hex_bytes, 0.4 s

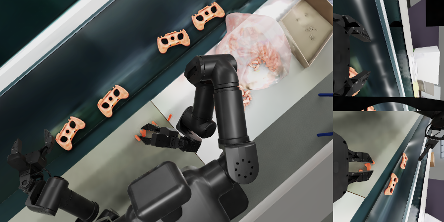R -97 1306 -37, -71 70 11, 16 1 99, 30. L -548 1239 -32, -28 60 75, 94 3 33, 108. Camera 1350, 0 100 5, 100 0 0

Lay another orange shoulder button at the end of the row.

88C70A8B4A829B05E6C69800800800800800800000
